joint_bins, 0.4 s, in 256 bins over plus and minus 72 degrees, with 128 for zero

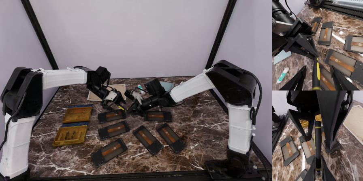R joints 46 112 61 11 -33 -14, 300 -6 90, 12 84 -53, 96 -24 -17, 11. L joints -35 124 98 -51 45 100, 310 38 116, -27 -68 -68, -69 63 -36, 57. Camera -183 1 622, 77 -7 -63, -10 -99 -1

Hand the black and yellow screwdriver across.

128 128 128 128 128 128 0 127 128 128 129 127 127 81
